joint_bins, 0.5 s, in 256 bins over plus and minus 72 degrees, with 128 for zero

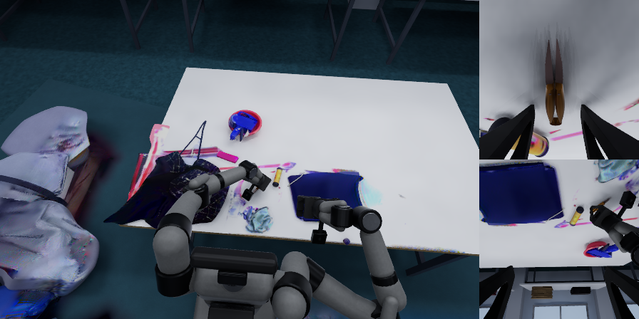R joints 47 76 108 -142 22 -68 -91, 273 -246 327, 54 3 -84, -2 100 2, 89. L joints -51 -4 -70 -49 -106 -42 -17, 516 -83 13, 34 -22 -92, 55 84 0, 45. Camera -138 -15 1204, 55 3 -84, 8 -100 1

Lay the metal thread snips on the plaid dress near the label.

128 128 128 128 128 128 128 253 127 129 128 126 130 127 127 19
